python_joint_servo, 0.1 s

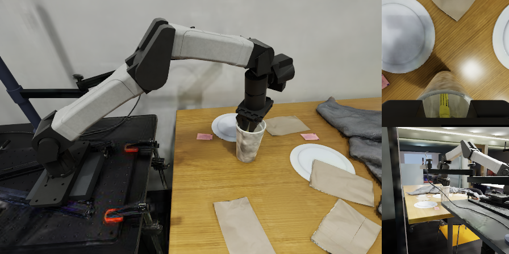R joints 14 154 138 -64 -6 -32, 497 123 120, 13 14 -98, 73 -69 0, 15. Camera 328 -360 554, 0 78 -63, 100 -5 -6
arm.servo_j([0.252, 2.691, 2.402, -1.118, -0.109, -0.551])
arm.gripper.move(0.015)

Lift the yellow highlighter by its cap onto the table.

arm.servo_j([0.253, 2.685, 2.444, -1.164, -0.107, -0.551])
arm.gripper.move(0.009)
